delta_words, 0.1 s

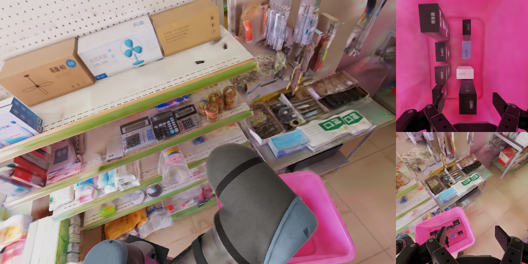R 415 327 180, 15 87 48, 96 0 -29, 88. L 174 1030 163, 0 100 1, 11 1 -99, 87. Camera 463, -13 80 59, 99 16 0

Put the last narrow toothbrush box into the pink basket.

L left 3 up 108 near 1 tipaway 0 open 1
